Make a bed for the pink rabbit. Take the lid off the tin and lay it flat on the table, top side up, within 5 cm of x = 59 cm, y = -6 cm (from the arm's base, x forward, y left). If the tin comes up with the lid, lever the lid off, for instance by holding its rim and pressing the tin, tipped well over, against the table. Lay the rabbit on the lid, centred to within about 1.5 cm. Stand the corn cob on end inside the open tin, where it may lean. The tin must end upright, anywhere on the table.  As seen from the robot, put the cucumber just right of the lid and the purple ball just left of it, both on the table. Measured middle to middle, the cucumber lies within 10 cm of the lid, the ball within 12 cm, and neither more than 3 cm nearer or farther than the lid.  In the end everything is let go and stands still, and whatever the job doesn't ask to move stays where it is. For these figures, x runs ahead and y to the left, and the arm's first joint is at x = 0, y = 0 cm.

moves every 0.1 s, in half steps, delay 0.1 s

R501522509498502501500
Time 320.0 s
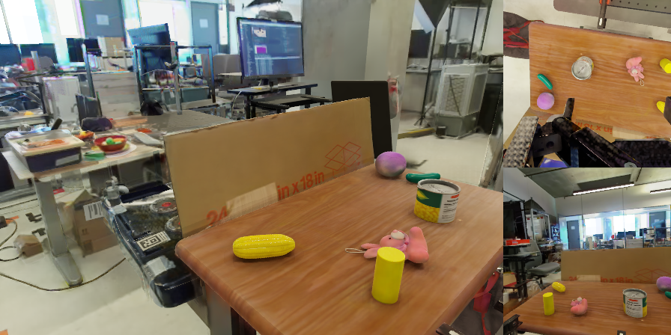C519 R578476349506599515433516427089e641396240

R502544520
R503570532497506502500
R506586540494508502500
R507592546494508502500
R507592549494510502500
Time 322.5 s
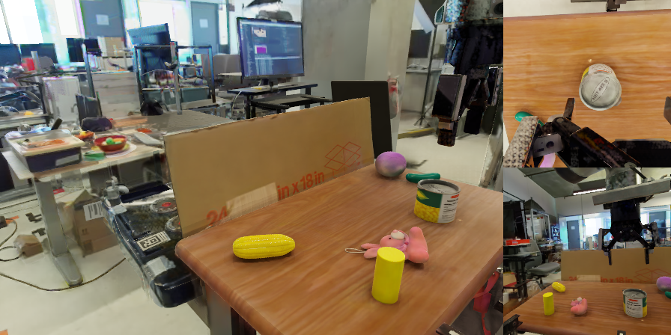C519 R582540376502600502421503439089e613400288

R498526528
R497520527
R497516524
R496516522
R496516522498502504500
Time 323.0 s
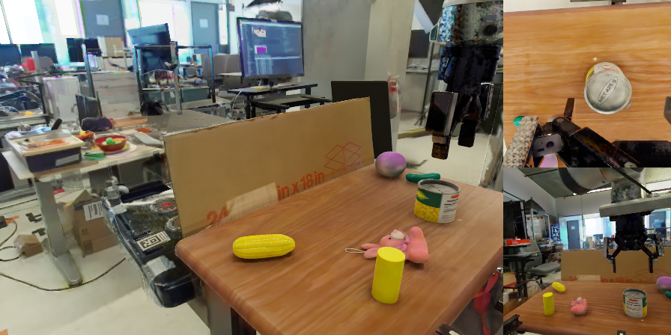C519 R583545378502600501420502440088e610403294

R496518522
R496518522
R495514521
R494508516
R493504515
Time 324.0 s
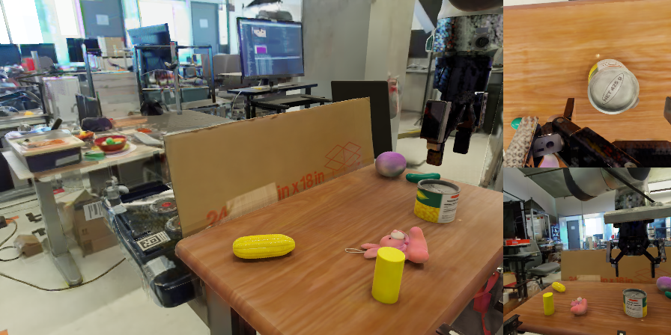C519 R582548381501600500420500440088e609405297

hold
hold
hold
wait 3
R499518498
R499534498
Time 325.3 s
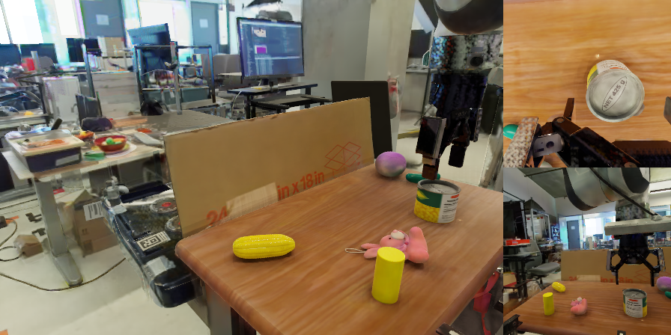C519 R582555381500600500420500440088e607408301

R499522503
R499514503
R499514503
R499514503
R499518503
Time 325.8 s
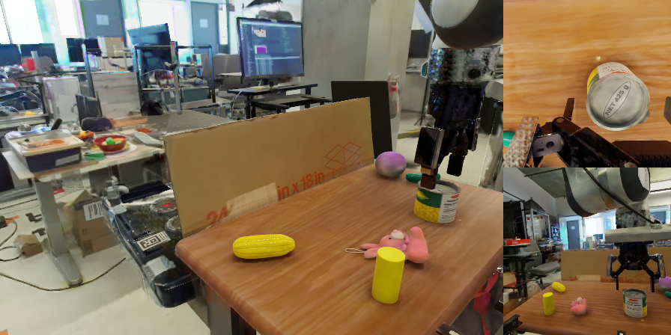C519 R582559381500600500420500440088e605410304

R501514502
R500508500
R498504501
hold
hold
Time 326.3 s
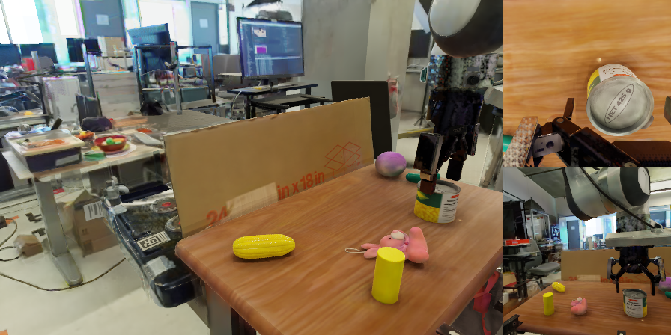C519 R582561381500600500420500440088e605411305

hold
hold
hold
R502500499500500500460
R502500499500500500460
R500500500500500500460
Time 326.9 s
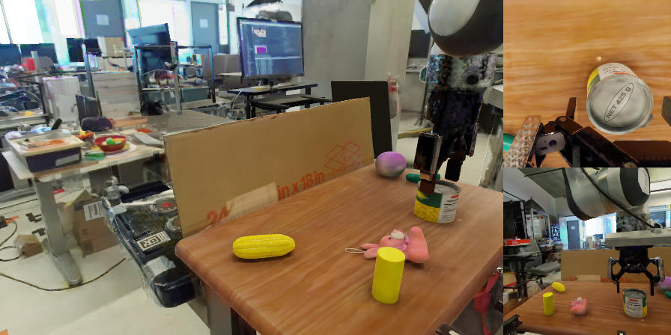C519 R582560381500600500420500440075e605411305

R500500500500500500460
R500500500500500500460
R502500499500500500460
R502500499500500500460
hold
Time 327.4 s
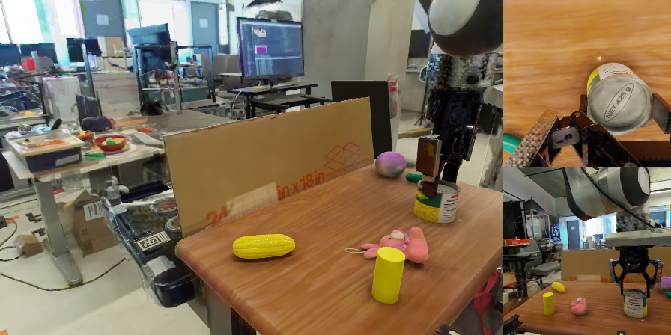C519 R582560381500600500420500440065e605411305

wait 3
R502486499
R500470500
R499458498
R501446497
R501450494
R504460492
R506472488
R508482487
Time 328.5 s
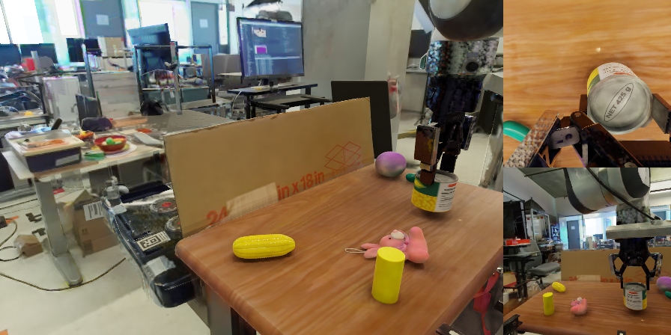C519 R580555383499600501420500440065e606409303

R510484486
R510484486
R509484489
R506488491
R503492493
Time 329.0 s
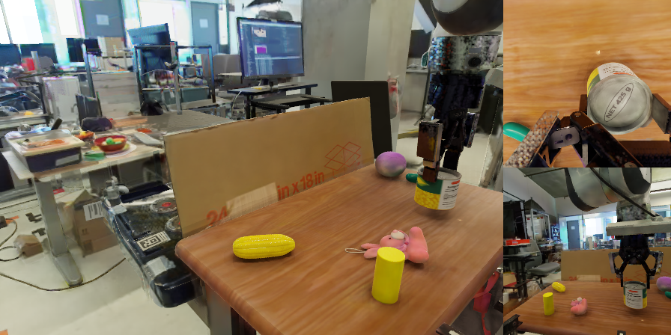C519 R581554382499600500420499440065e607408302

R501498494
hold
hold
hold
R498502504
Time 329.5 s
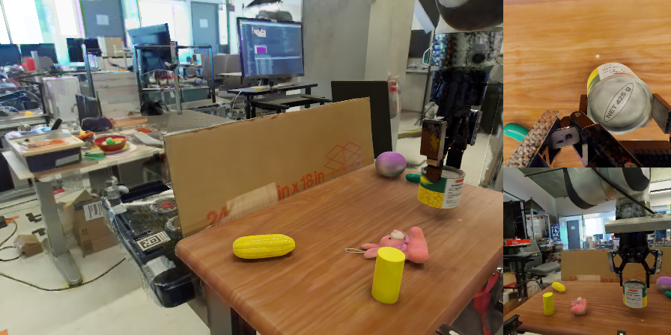C519 R582553380500600499420500440065e607407300

R498502504
R498502504
R499502506
R501502504
R501502504
R494504516511500488490
R488504528521500474490
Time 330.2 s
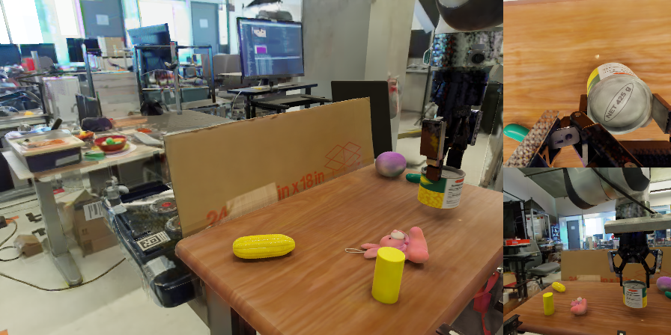C519 R582553381501600500420501440065e606407300

R477508538528500463490
R468512542532500461490
R468518549533500460490
R474520554535500459490
R479520561535500456490
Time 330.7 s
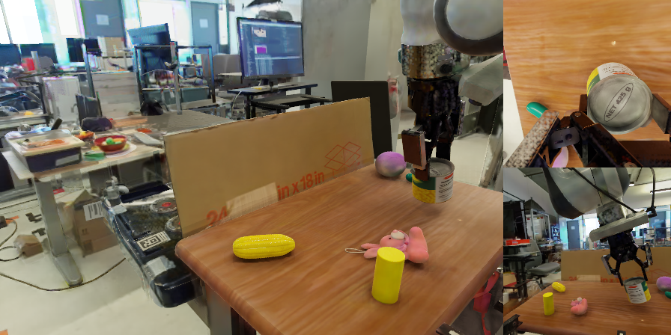C519 R579553386526595519424533444065e594410296

R482518561534500454490
R482516561535500452490
R482514561535500452490
R479514561536500451490
R479516561536500451490
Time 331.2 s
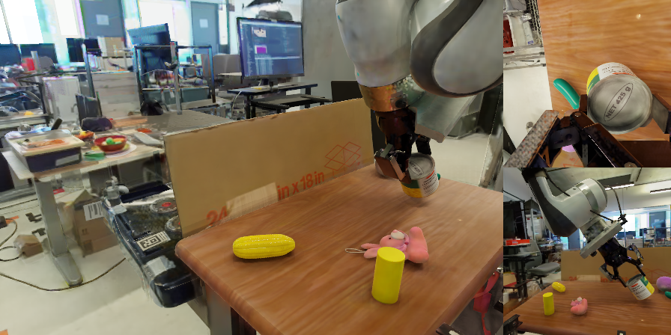C519 R575554393550578538437563454065e576421292

R480528548531500457490
R482540534525500463490
R487542524520500469490
R494540519516498474490
R496536515514498478490
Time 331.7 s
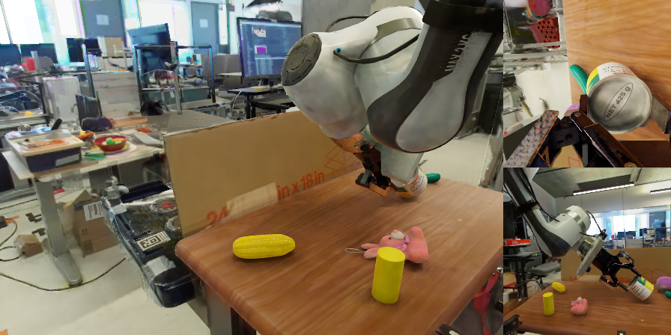C519 R572558397564560547451580465065e562434289

R495534511514500481490
R496532508510500486490
R497532507503500491490
R500530507
R502530506
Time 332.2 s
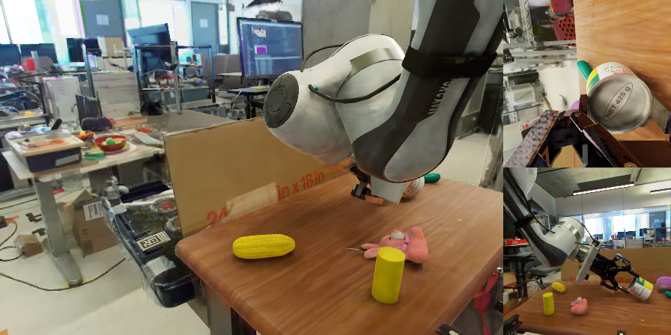C519 R571559398569550552459587471065e557441287

R502530503
R504530502
R497530495
R488530489
R480530482
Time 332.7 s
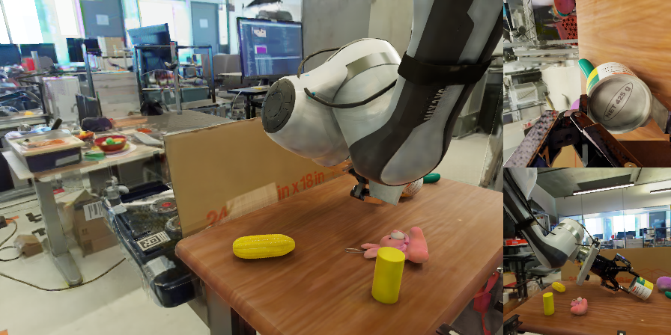C519 R571559398570548552461587472065e556443287

R477530477
R477530477
R475528474
R473528472
R473528472
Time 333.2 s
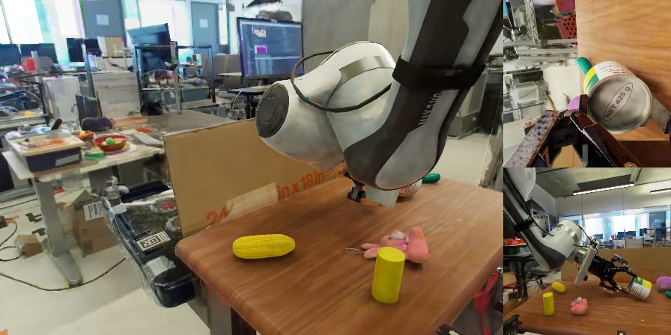C519 R568560397570548553462588471065e556444286

R476524473
R481512479
R487504485
R492498488
R495498489
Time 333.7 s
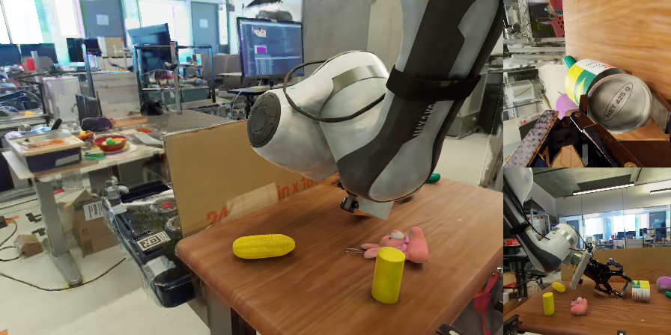C519 R565563395569550553461587470065e555444286

R496498488
R496498488
R498498489
R497498492
R498498494
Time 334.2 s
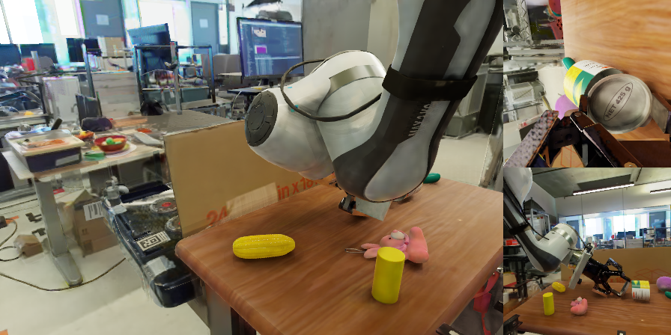C519 R565563394569550552460587470065e555444285

hold
hold
hold
hold
R494478495498496501490
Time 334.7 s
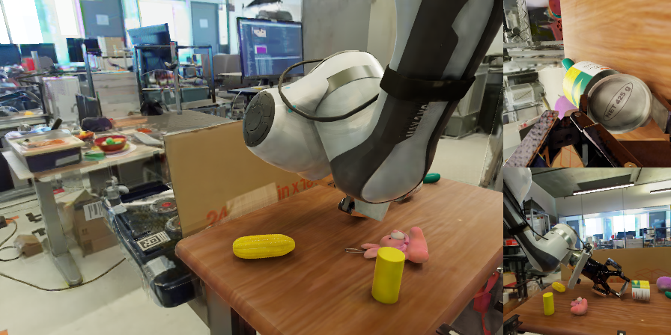C519 R564563393570550551460587470065e556444285

R485460489496496505490
R478456486489486515490
R477456482482478523490
R485470481474470530490
R494484480469466533490
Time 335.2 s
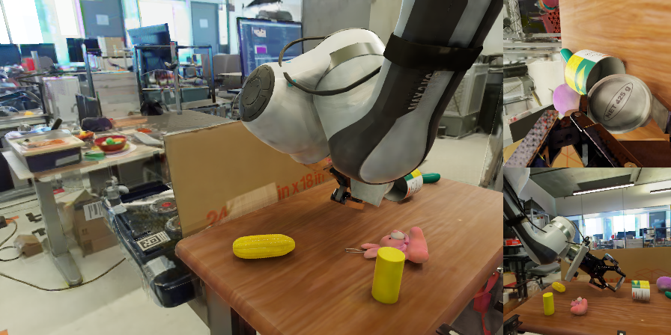C519 R559559393562558553456581461065e559437285

R497496478465464534490
R499504477465464534490
R495504475462464533490
R491506472461464532490
R485504471460464530490
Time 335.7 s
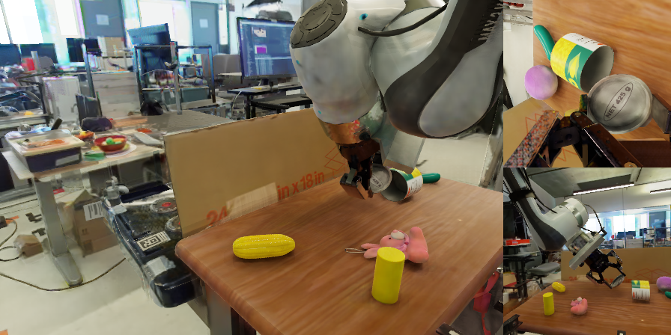C519 R557560392538578549454562437065e570425290

R483502473460464530490
R483502473459466528490
R483502473459466526490
R482502474458466524490
R482502474460466523490
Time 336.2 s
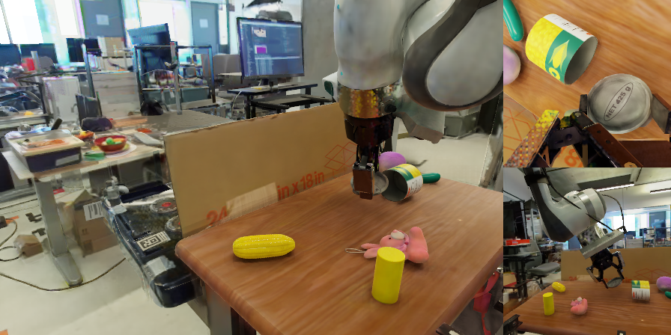C519 R554561390517593531462536415065e586419302

R483504475460466520490
R485504479461466517490
R483514483460466513490
R484524487459468511490
R485538493471478508490
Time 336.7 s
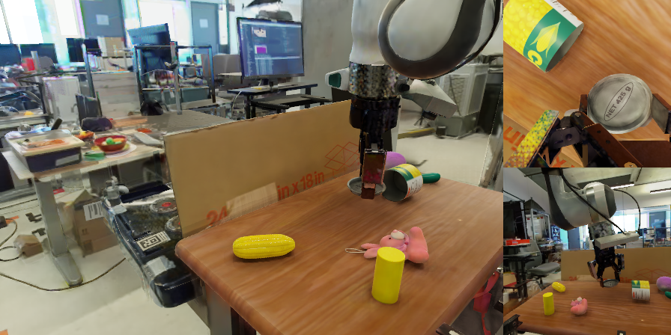C519 R552561386504599510478510403065e599418310

R487550499485486506490
R488556501492494503490
R492552498
R491544501
R495532503
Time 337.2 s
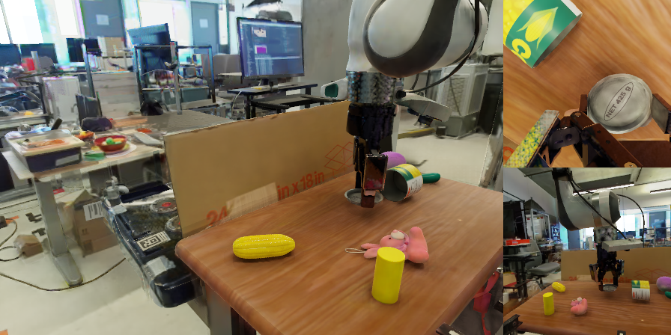C519 R550567385501600500485500401065e601422316

R496530505
R497530507
R497532507
R497532507
R497528507
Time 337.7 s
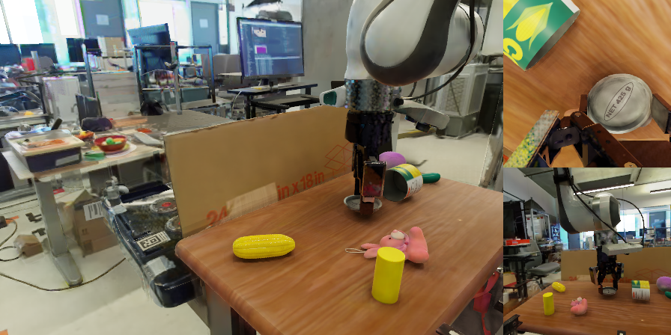C519 R550569385501600499485499401065e601424317

R497522507
R497518509
R497518509
R500516507
R502512506
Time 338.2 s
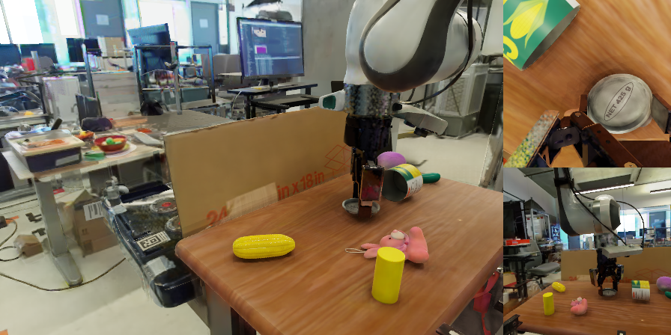C519 R550571385500600499485499401065e601425318

R502506503
hold
hold
hold
hold
R502500499500498500514
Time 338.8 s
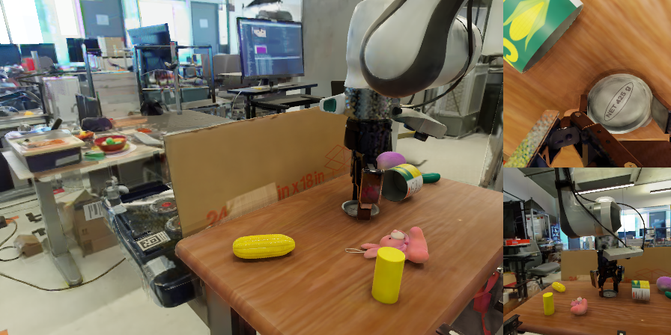C519 R550572386500600500485500401065e600426319

R502500499500500500514
R502500499500500500514
R502500499500500500508
hold
hold
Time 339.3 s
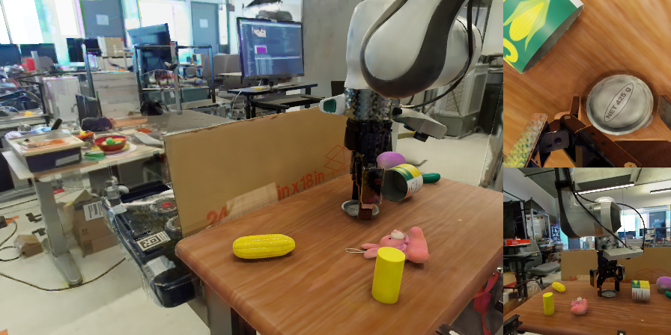C519 R550572386500600500485500401079e600425318

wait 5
R502478499499498498500
R503456501499496496500
R509444503499486484509
R516436501495478472509
R518444502497472463506
R519456504498468458500
R522468504499466457500
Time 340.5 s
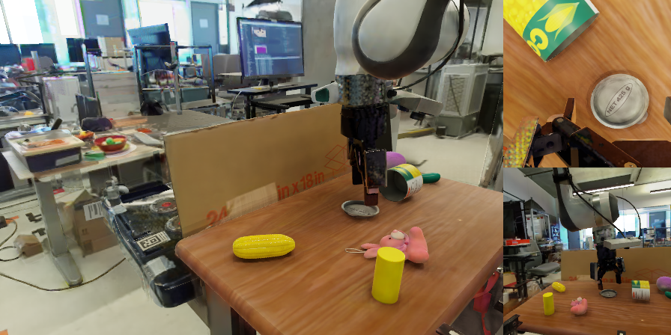C519 R552565387515599501498501400088e598423315

R523476506499468457500
R524480510502468457500
R524482513502468457500
R523484516505468458500
R520486515506468457500
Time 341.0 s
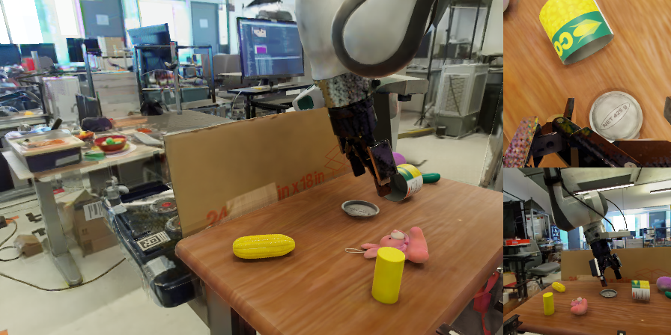C519 R556561388537593508518502402088e592424312

R520486515508468458500
R520484515509468457500
R520484515512470458500
R520482515515470458500
R519482516519472460500
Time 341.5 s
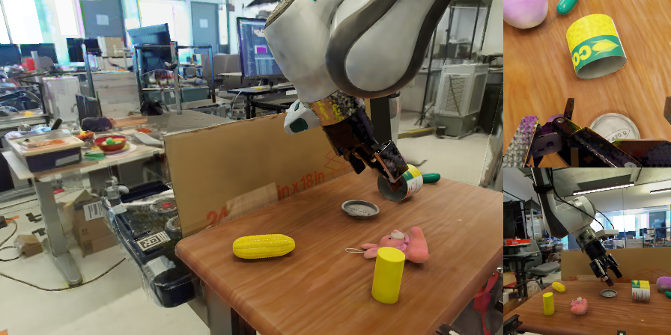C519 R560559390557578527542500409088e584426308

R519480514520472462500
R521480510521474464500
R523480506522474465500
R520484501517484476500
R515488497511494485500
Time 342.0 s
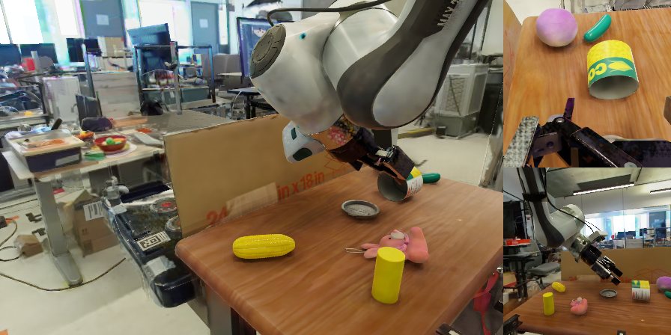C519 R562557393564561547560499420088e578428305

R512488496507500493500
R509488499505502497500
R509488499505504497500
R509490496503504498500
R507490495
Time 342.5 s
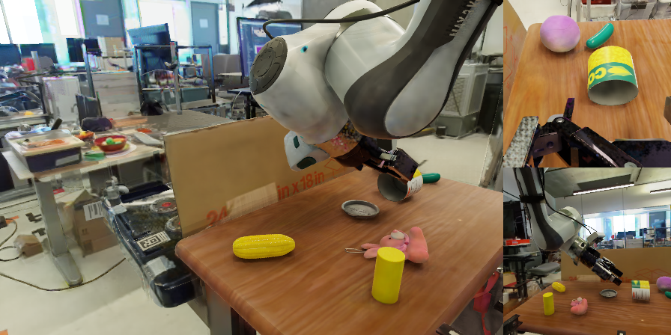C519 R563556393565558549560499420088e577428304

R502492496
R501494497
R501496497
R501496497
R502496499
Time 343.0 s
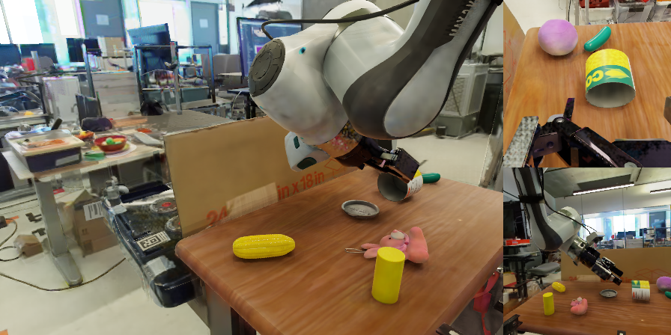C519 R564555393566557549560500420088e576428304

hold
hold
hold
hold
hold
hold
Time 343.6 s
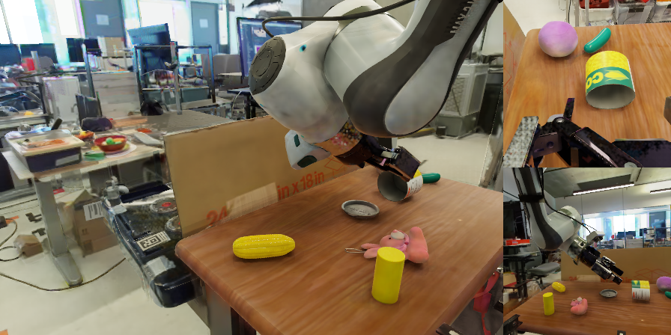C519 R564555393566557549560500420088e577428304

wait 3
R511514512
R524524525
R537536535500502500500
R540548540
R534550542
R525550539
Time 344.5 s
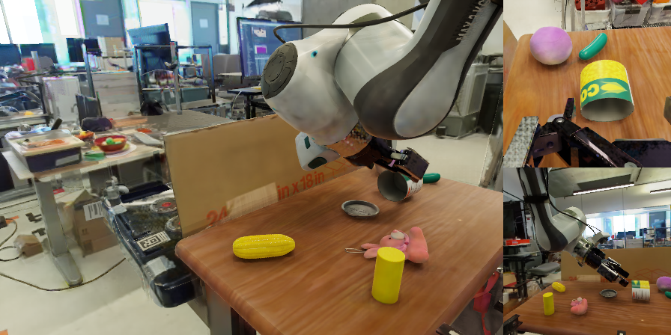C519 R571558396568557547558499418088e577429305

R515544536
R508538533
R504534534
R503532532
R499530530
